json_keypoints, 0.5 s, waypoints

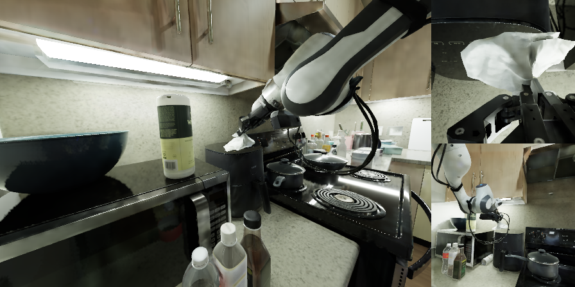R 640 14 376, 79 2 -62, -3 100 0, 8. Camera 257 409 420, 81 -57 -15, -58 -81 -5
{"arm": {"points": [545.7, 11.5, 450.0, 640.5, 0.2, 376.0, 639.8, 27.9, 376.0]}}

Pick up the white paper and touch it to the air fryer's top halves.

{"arm": {"points": [624.8, 13.0, 432.9, 720.3, 4.9, 360.0, 719.9, 25.0, 360.0]}}
